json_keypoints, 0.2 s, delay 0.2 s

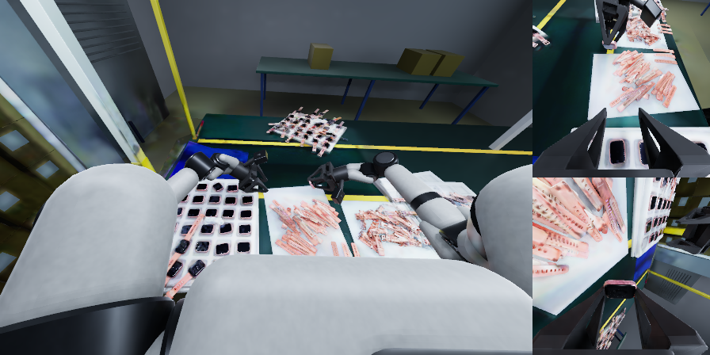R 520 -141 117, 19 77 -61, 1 62 78, 43. L 475 50 141, 2 -78 -62, -100 -6 5, 49. Base. Camera 60 56 599, 70 -2 -71, 1 -100 4
{"right": {"points": [497.2, -232.7, 190.6, 519.9, -160.3, 92.5, 520.4, -121.1, 141.5]}, "left": {"points": [473.5, 143.6, 215.2, 440.8, 47.7, 142.1, 510.1, 51.6, 138.9]}, "base": [0.0, 0.0, 0.000]}

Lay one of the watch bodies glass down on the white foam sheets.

{"right": {"points": [509.1, -250.3, 196.8, 535.3, -185.1, 96.1, 535.7, -148.6, 133.3]}, "left": {"points": [474.4, 143.5, 221.9, 441.7, 54.8, 140.1, 511.3, 59.7, 136.9]}}
